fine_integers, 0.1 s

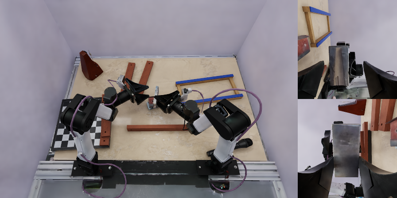R 314 -23 150, 70 71 -4, -2 -4 -100, 51. L 357 38 162, 53 -85 -2, 0 -2 100, 83. Camera -159 -1 963, 51 2 -86, 0 -100 -3
31444,-2268,15019,-15318,6129,-6105,5095,35749,3762,16171,15422,4401,4413,8295

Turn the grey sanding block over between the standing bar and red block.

30942,-2739,15933,-14904,6023,-6023,1050,35334,3864,15986,15363,4361,4432,8238
